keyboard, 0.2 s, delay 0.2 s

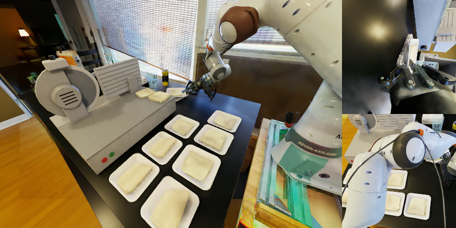R 84 436 861, -87 49 2, -49 -87 3, 17. Camera 473, -2 59 80, 100 4 0

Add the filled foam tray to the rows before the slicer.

> f1 w2 x8
